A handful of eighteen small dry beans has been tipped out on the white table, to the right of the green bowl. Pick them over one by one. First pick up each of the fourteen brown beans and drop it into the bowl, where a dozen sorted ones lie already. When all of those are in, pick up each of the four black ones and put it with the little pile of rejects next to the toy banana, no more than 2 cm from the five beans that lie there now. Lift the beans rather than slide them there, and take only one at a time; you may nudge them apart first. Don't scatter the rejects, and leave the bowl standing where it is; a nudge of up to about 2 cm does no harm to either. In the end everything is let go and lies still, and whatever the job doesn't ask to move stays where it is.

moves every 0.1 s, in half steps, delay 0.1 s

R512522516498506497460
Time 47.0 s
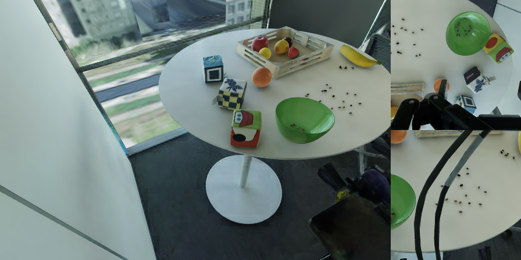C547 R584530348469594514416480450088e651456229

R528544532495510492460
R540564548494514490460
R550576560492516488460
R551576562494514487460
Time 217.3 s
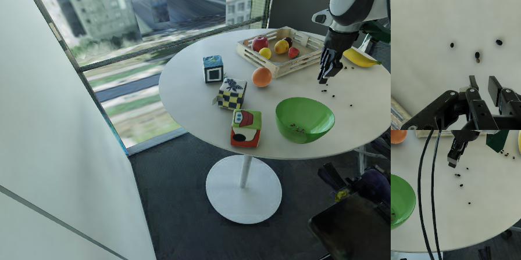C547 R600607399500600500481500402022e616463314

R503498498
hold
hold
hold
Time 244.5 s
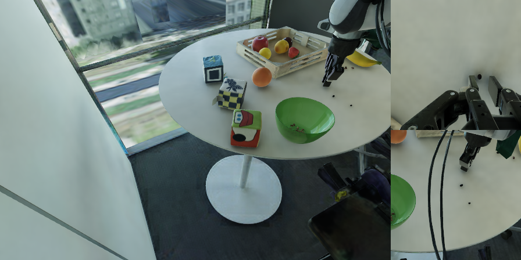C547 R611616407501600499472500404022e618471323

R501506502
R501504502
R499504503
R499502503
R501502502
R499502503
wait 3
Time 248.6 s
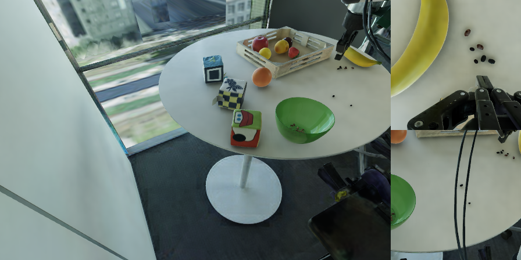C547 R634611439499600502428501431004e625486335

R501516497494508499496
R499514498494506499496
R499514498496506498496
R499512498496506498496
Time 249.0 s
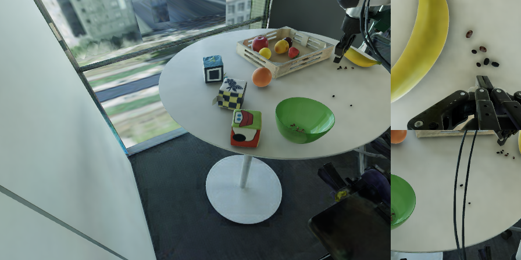C547 R634614440499600501427500432004e625488336

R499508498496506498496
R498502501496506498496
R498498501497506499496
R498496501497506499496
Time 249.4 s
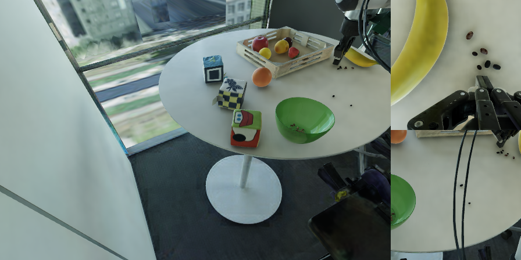C547 R634616440500600501427500432004e625490337

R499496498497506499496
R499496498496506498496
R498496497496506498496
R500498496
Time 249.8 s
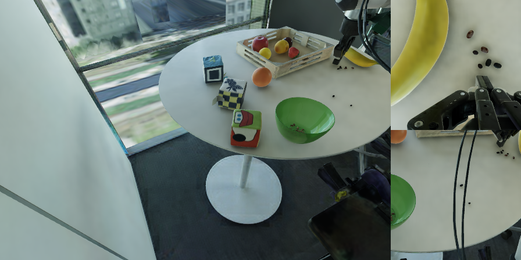C547 R634615440499600501426500433004e625490337

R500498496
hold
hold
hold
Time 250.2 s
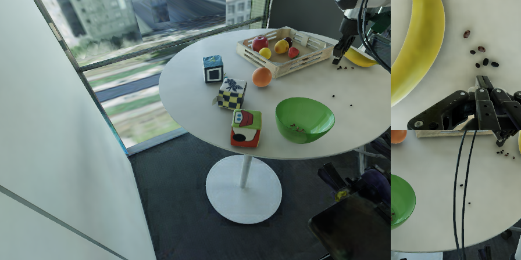C547 R634615440499600500425499434004e625490337

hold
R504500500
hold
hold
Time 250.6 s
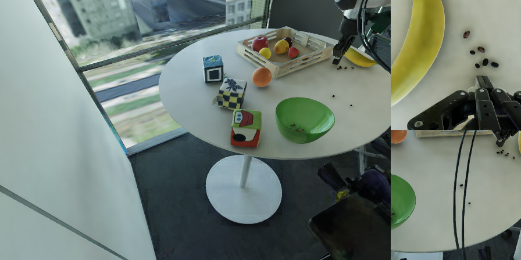C547 R634615439500600499425500434004e624490337

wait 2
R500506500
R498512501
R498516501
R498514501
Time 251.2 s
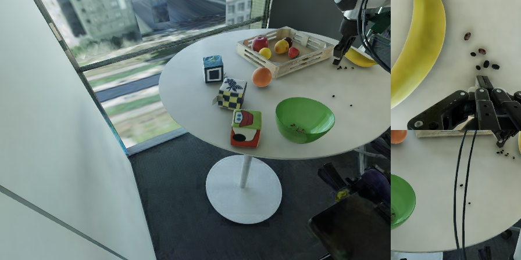C547 R634616439501600499425500434004e624490337

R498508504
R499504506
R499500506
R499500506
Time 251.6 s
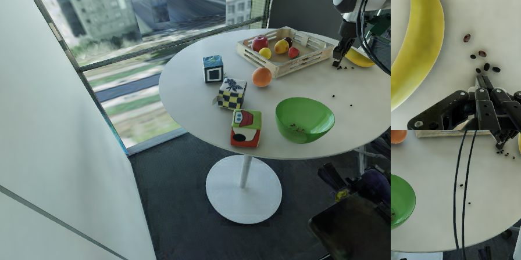C547 R635617439501600499425500434004e624491338

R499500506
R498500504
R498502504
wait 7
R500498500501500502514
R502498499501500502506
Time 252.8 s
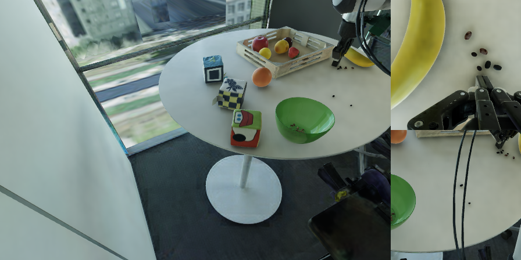C547 R634617440501600499425500434004e624491338

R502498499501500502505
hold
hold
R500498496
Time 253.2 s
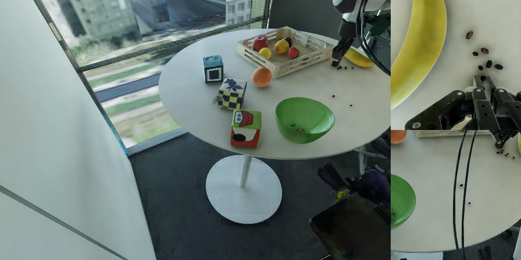C547 R634617440501600500425500434010e624491338

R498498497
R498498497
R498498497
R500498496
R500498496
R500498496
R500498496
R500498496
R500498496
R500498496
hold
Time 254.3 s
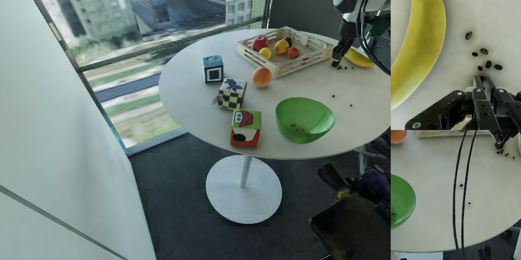C547 R634617440500600500425500434010e624491338

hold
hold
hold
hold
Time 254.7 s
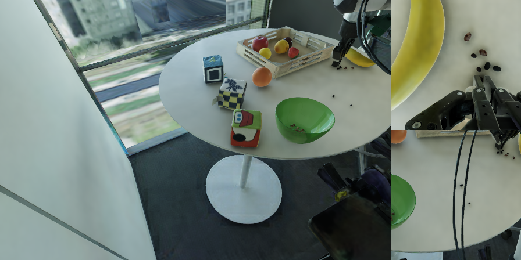C547 R634617439500600500425500434010e624490337

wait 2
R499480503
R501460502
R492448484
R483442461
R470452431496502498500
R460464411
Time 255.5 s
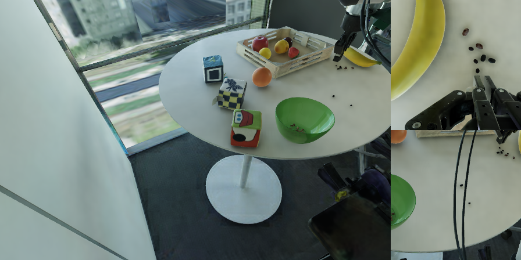C547 R633611439499600501425500434010e624486335

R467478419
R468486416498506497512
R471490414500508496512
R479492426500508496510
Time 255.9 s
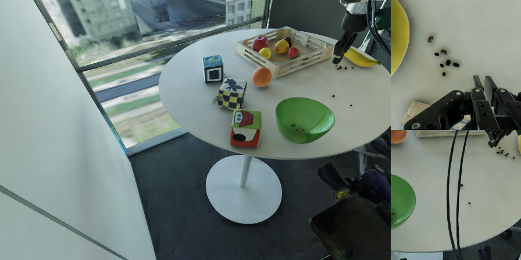C547 R626608428498600500426499433016e622477329

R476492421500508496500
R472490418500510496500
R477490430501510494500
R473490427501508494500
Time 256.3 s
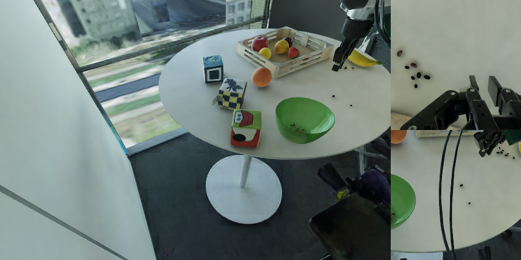C547 R621608416498600499425498433022e620471323

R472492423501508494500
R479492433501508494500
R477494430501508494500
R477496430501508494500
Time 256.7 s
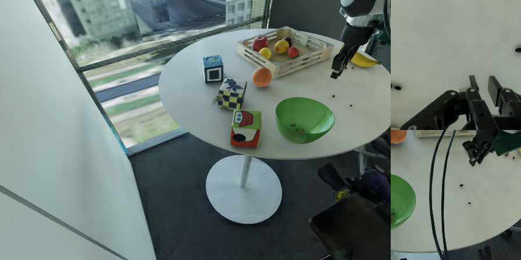C547 R615608405498600499425498434022e618466317

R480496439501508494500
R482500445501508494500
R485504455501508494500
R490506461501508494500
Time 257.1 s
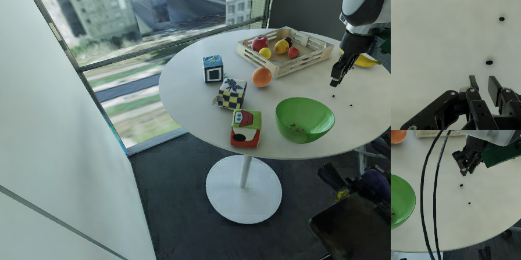C547 R610609395498600499424498435022e617462313

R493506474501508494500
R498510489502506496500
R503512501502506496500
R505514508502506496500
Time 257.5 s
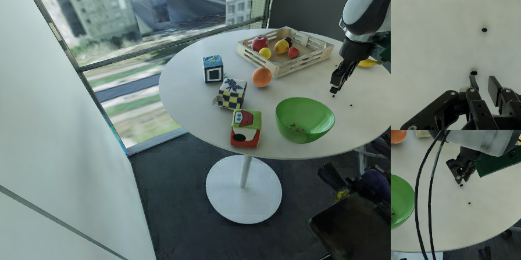C547 R609611389499600499423498436022e616461311

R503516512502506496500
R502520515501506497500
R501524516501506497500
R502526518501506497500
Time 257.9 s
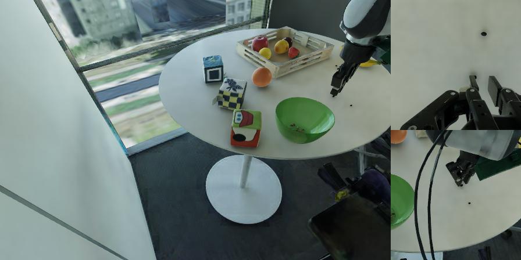C547 R609612388499600499423499436022e616461311

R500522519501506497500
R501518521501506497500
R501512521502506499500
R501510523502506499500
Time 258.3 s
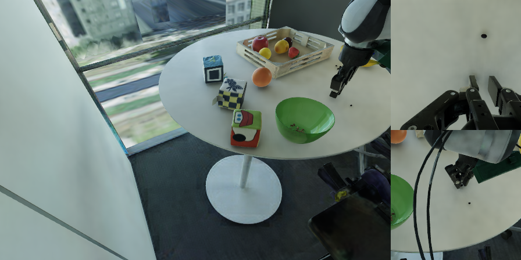C547 R609614388500600499424499435022e615462312

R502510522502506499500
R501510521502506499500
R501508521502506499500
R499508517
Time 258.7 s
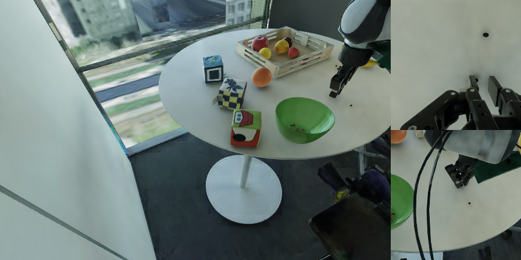C547 R609615389500600500423500436022e615463313

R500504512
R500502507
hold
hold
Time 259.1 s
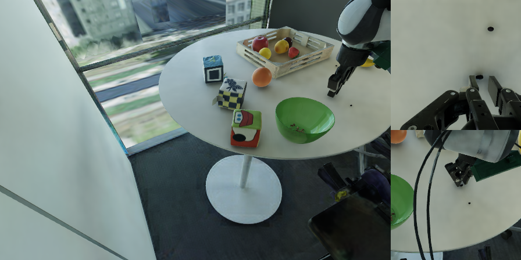C547 R609616391500600500422500438022e615464314

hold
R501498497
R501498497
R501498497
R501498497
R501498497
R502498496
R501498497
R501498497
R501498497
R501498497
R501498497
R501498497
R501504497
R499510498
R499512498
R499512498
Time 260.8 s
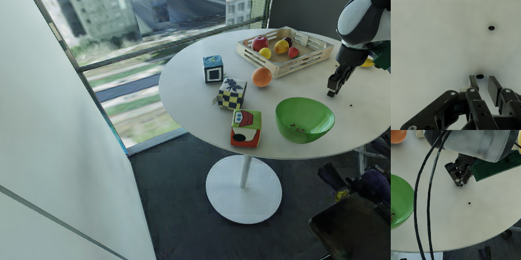C547 R609616391500600500422500437022e615464314

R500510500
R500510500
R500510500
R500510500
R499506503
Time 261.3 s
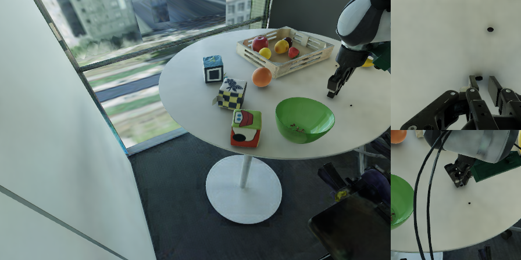C547 R609616391500600500422500437022e615464315

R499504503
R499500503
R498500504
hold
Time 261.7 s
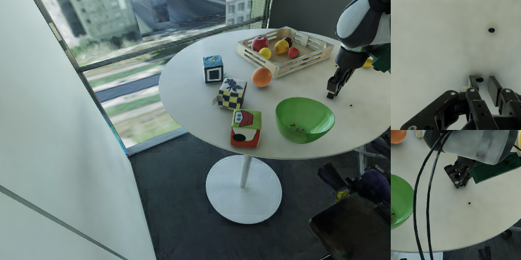C547 R609617391500600500422500437022e615465315

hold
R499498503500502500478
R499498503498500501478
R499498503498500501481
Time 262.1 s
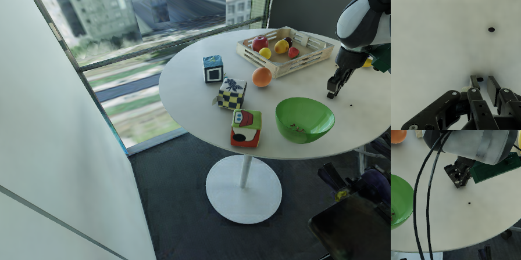C547 R609617391500600500422501438014e615465315

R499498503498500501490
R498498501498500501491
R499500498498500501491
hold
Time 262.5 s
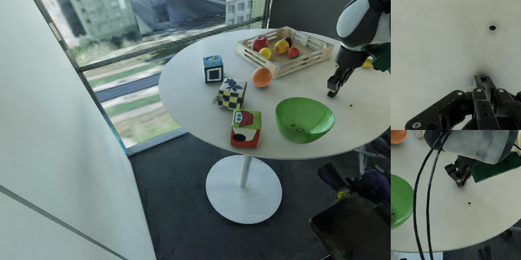C547 R609617391500600501422501438009e615465315

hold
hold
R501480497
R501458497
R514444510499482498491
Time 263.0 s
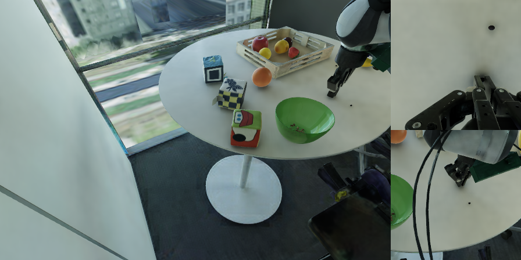C547 R609617391500600500421500438009e615465315

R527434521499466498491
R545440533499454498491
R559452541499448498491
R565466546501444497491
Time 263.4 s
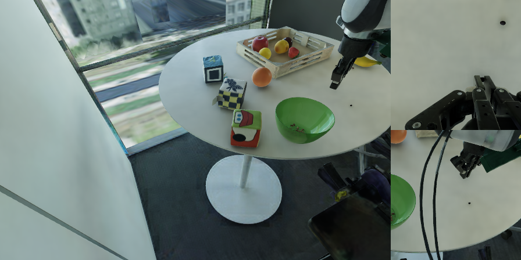C547 R611610395499600500431500428009e617463313

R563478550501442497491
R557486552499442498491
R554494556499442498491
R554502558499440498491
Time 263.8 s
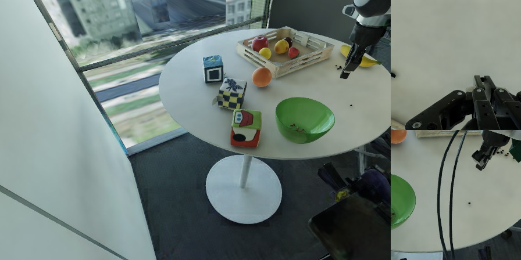C547 R621606403499600501453500412009e622463315

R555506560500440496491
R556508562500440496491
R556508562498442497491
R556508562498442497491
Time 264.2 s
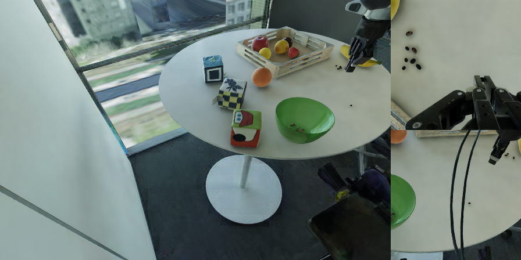C547 R629606411499600501479501402009e627466319

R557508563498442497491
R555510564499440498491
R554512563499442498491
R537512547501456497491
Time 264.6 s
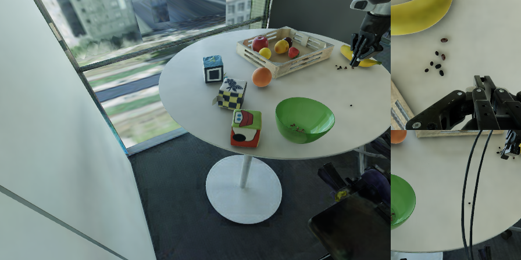C547 R637606420499600500507500400009e632471324

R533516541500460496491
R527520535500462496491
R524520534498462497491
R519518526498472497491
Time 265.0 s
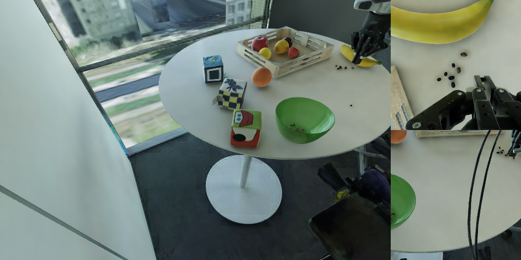C547 R643608425499600501525501403009e635475328

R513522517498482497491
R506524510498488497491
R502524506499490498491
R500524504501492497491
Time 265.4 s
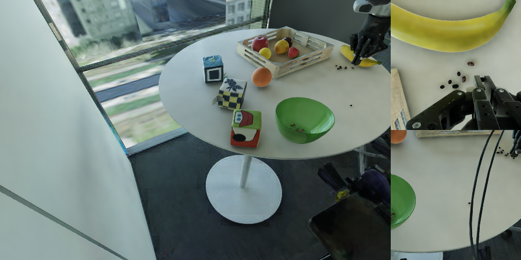C547 R645610428499600500532501405009e637478330

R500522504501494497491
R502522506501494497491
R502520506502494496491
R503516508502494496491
